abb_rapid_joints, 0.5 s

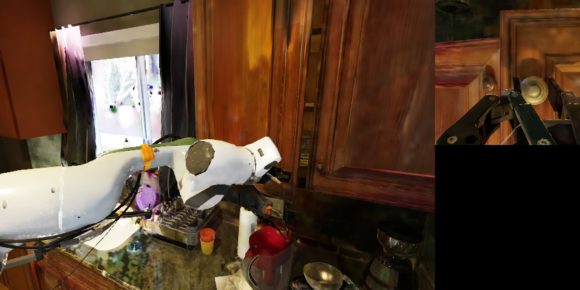R joints 21 -7 -4 -105 35 165 -39, 691 197 598, 83 43 -35, -46 89 -1, 31. Camera 337 -331 835, 27 94 -23, 96 -27 0
MoveAbsJ [20.9,-7.2,-3.9,-104.5,34.8,165.0,-39.4], vmax, fine, tool0;
g_MoveTo 31.2;

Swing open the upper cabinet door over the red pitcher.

MoveAbsJ [5.6,-24.4,10.0,-124.0,17.5,171.0,-15.0], vmax, fine, tool0;
g_MoveTo 0.1;
